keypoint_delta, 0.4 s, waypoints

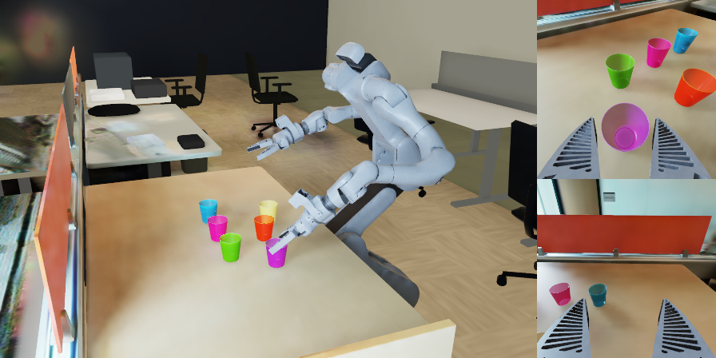R -64 627 2044, -87 36 -33, -36 0 93, 119. L 32 777 1487, -66 71 23, 32 0 95, 97. Camera 864, 0 34 94, 100 0 0

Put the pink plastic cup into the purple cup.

L447467549505499507498499500
